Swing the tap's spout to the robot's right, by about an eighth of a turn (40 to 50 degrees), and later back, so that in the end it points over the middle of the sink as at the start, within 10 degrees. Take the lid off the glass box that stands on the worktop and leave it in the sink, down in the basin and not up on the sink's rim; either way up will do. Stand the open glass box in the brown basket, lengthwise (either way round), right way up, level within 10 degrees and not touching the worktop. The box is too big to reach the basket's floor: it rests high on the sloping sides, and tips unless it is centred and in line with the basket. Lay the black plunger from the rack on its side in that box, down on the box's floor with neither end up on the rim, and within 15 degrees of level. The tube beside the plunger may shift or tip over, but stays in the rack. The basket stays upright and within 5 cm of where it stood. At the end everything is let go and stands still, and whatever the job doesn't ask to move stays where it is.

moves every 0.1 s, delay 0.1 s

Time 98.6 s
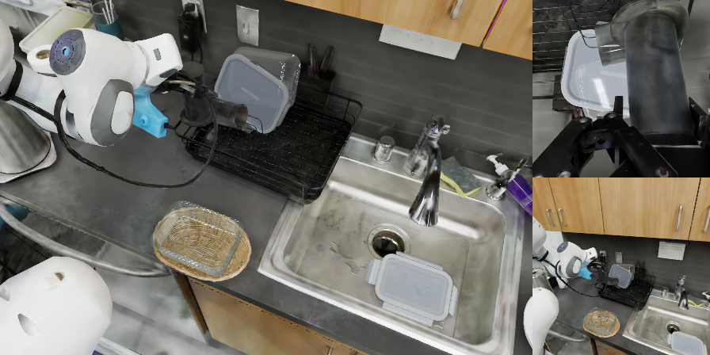C555 R461659428537573558416500554057e406545318

R502501503
R502500503
R502500503
R501499504
R501498503
R500498503
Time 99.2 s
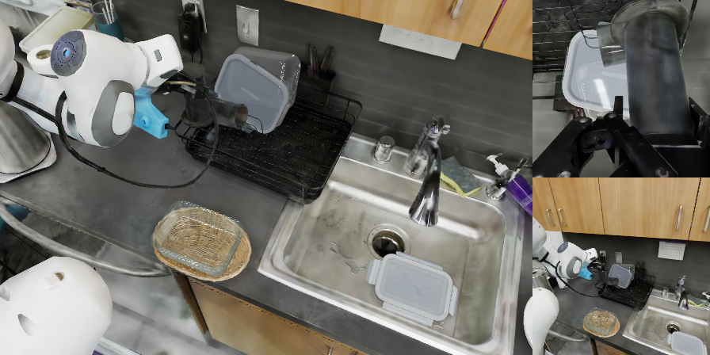C555 R462659428538573558416500554057e406546319

R500499501
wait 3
R499500490494495498490
R499499481488490497490
R498499472482485495490
R496498464479482495490
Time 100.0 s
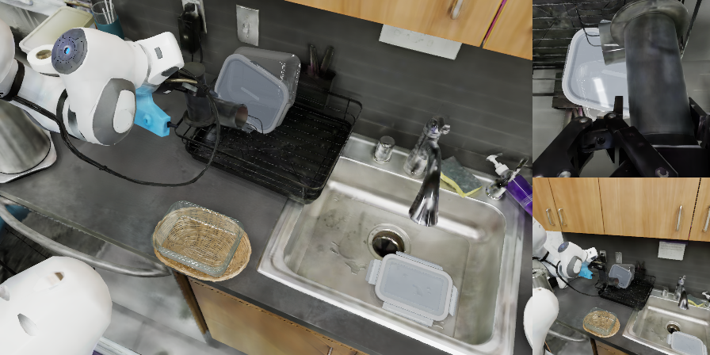C555 R463660427538574555414507550057e405545317

R492497458477480496490
R490498455476480497490
R489499453476479498490
R489500453476479498490
R489502453476479498490
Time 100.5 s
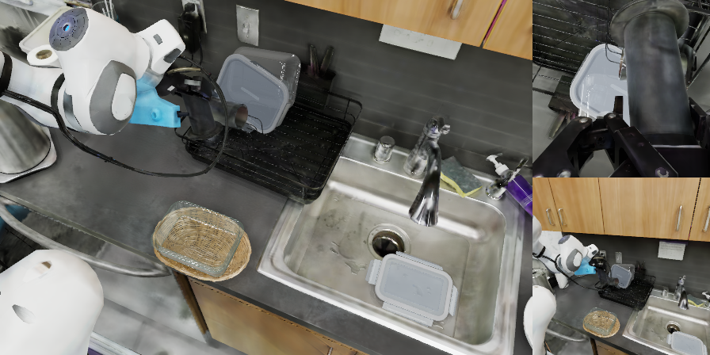C555 R463658418536582544408524530057e405540310

R489503453475479498490
R489504454475479498490
R490505455476480498490
R491506455476480498490
R492508455476480498490
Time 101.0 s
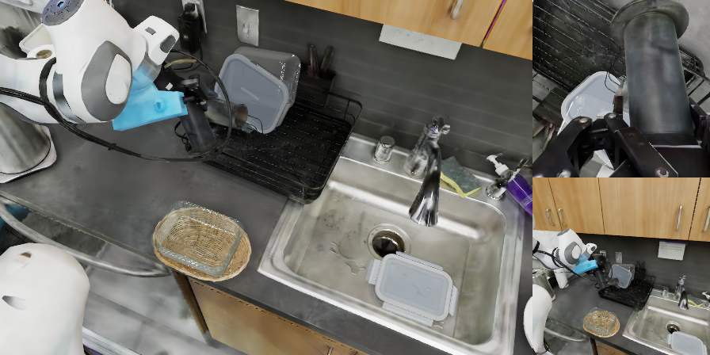C555 R462657404534590527407536498057e406534300

R493509455476480497490
R493510456476480497490
R494512456476480497490
R494512456476480497490
R495513456476480497490
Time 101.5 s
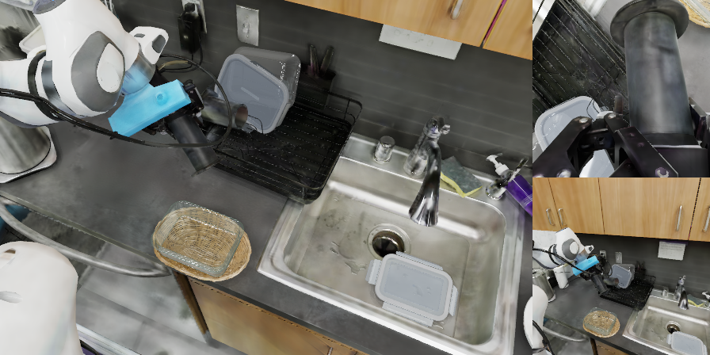C555 R461659392537592511413538468057e405533295

R496514456475480497490
R496515456475480497490
R497516457476481496490
R497518457476481496490
R496520457476481496490
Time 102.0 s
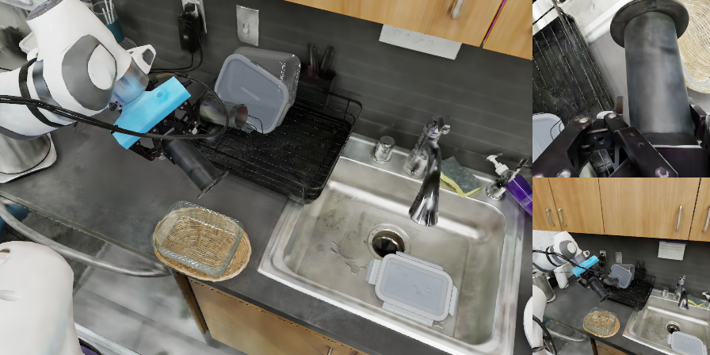C555 R461663381542591497425533443057e404533294

R498520457475481495490
R500520458475481495490
R503519459476481494490
R505518459476481493490
R506521459476481493490
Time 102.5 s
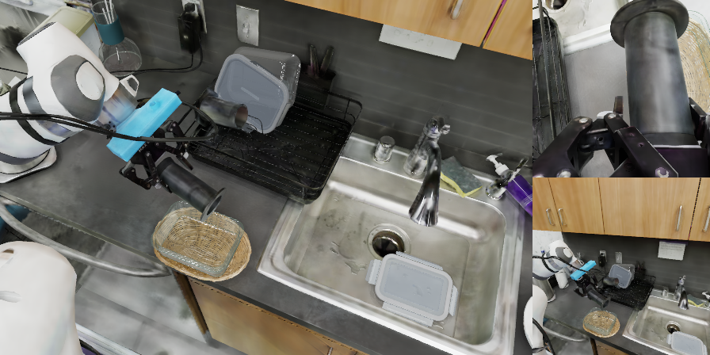C555 R458670369549586484442519421057e402534295

R506523459476481492490
R508532467480485493490
R509539475485490494490
R510542483490493496490
R510533490493495497490
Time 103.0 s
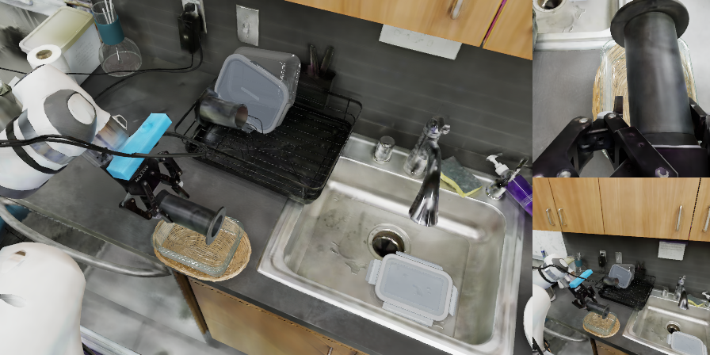C555 R458681359558578476459503409057e396540301

R509529495496497498490
R506525498497498499490
R504523500
R504521499
R505517499
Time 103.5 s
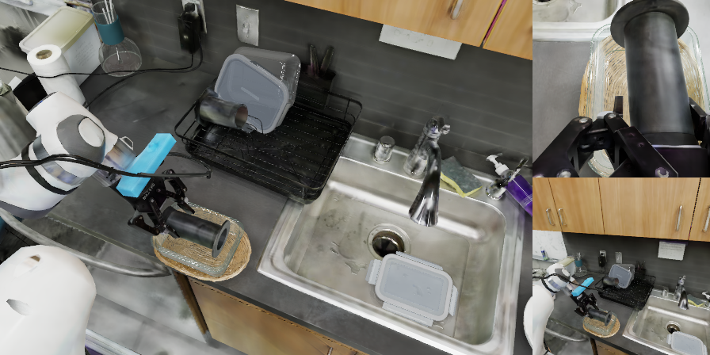C555 R459692357561576475461501408057e391548309

R504514499
R504512499
R503511499
R503510499
R503510498
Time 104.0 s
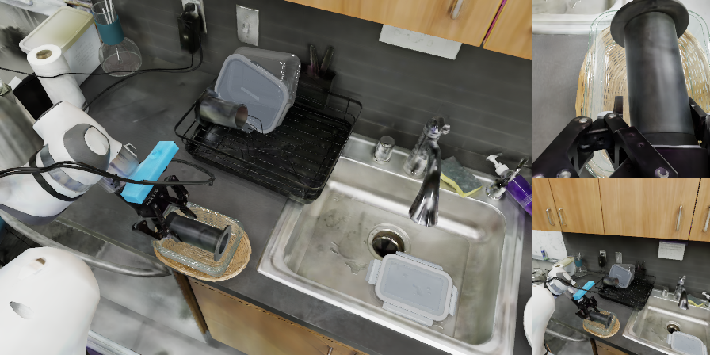C555 R459698357561575475461501408057e389552313

R503507498
R503504498
R503501498
R502500498499500501514
R502500498499500501513
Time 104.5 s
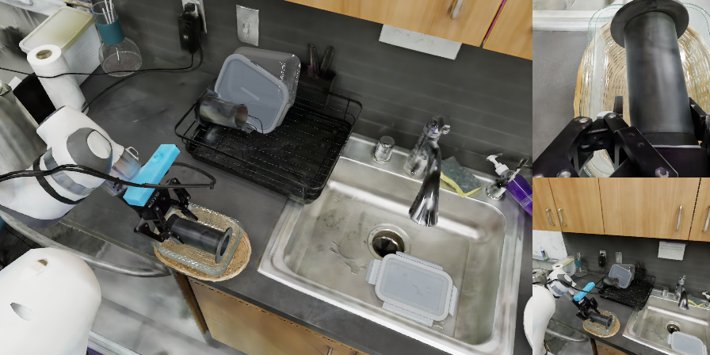C555 R460700357561575475462501408057e388554314

R501500498499500501513
R500500499499500500507
hold
hold
hold
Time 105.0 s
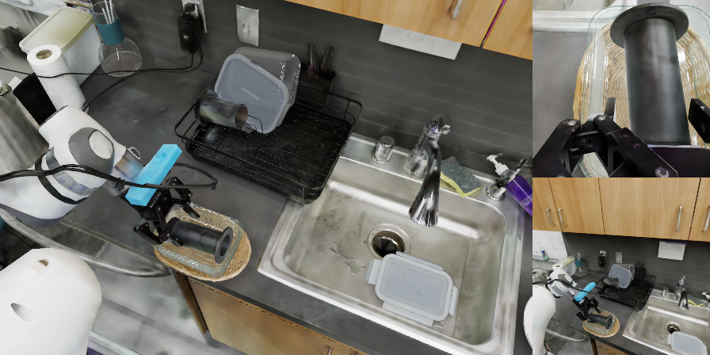C555 R460700357561575475462500408070e389554314

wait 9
R500475499
R500451499
R497428501
R490417499501499503500
R481417494500499505500
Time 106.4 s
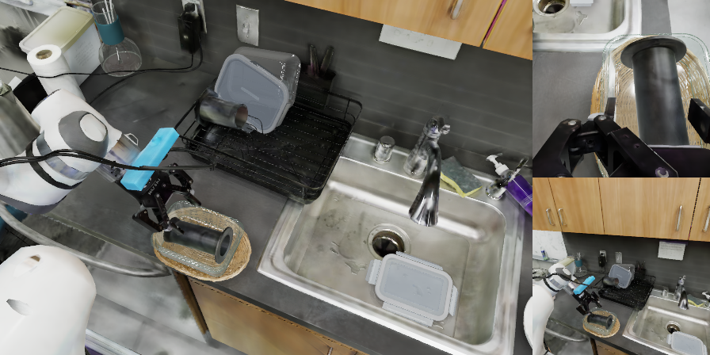C555 R462687360565572475462502408070e390549308

R476422490500500507500
R478451487499501507500e565451456
R483478486499501507500e552468476
R491499487499501505500
R497504490
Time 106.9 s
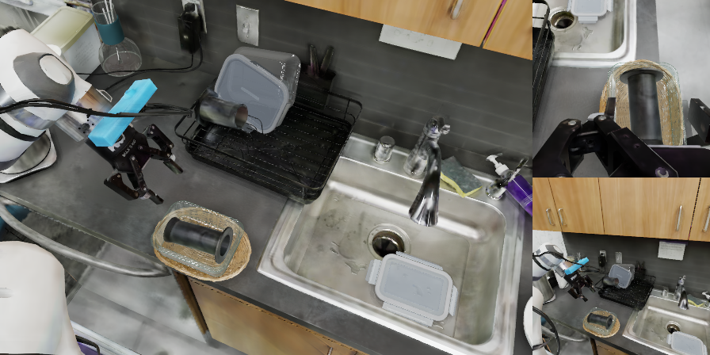C555 R457663360562574475462500407070e403532290

R500504493
R500503495
R499502497
R498502499
hold
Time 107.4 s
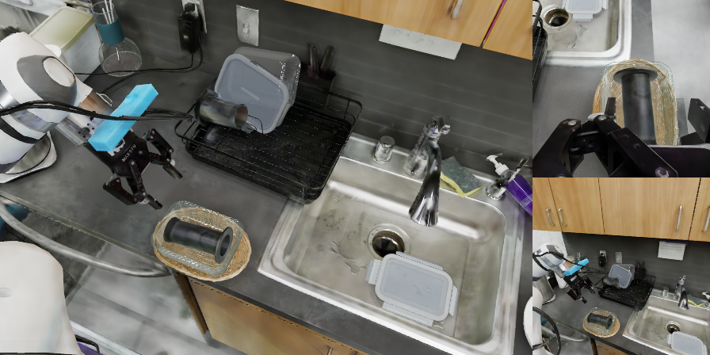C555 R456663358561575474462499408070e407530290

hold
hold
hold
hold
hold
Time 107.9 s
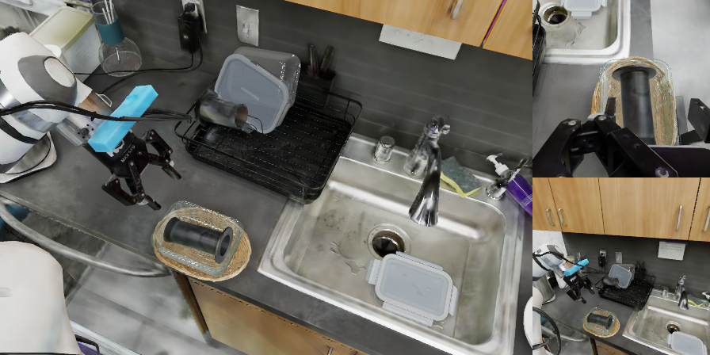C555 R456664358561575474461499408070e408530290

hold
hold
hold
hold
hold
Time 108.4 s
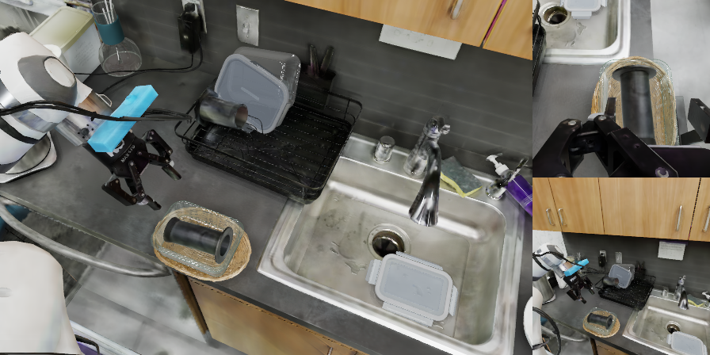C555 R456664358561575474461499408070e408530290

hold
hold
hold
hold
hold
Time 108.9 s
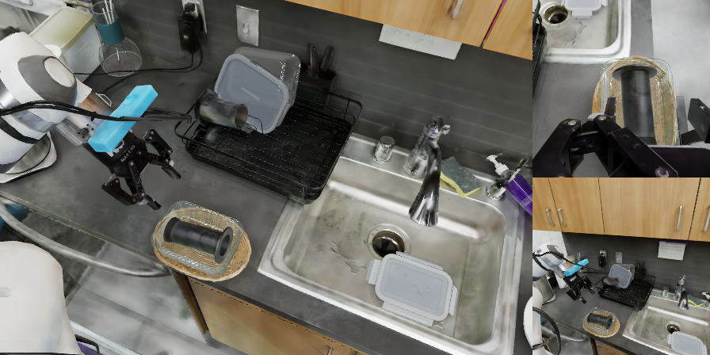C555 R456664358561575474461500408070e408530290

done
